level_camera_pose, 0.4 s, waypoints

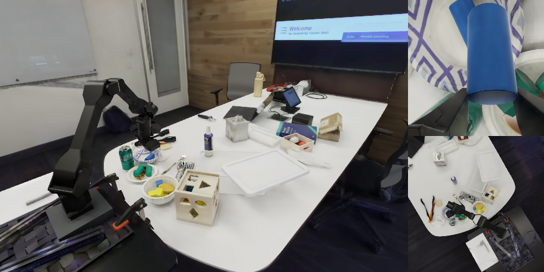R -311 511 919, -17 94 28, 66 32 -68, 26. Camera 638, -1 45 90, 100 2 0
R422628480483594528566532432026

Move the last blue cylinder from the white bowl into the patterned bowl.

R411626495477587543570545444022
